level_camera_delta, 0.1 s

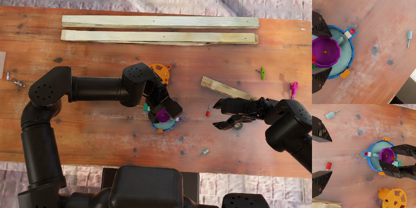R 238 992 182, -42 91 3, 7 0 100, 59. L 30 1072 198, 15 97 -21, -79 -1 -62, 62. Camera 1122, 0 97 23, 100 0 0

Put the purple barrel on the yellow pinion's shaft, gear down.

R500500500500500500501 L500500500500500500465
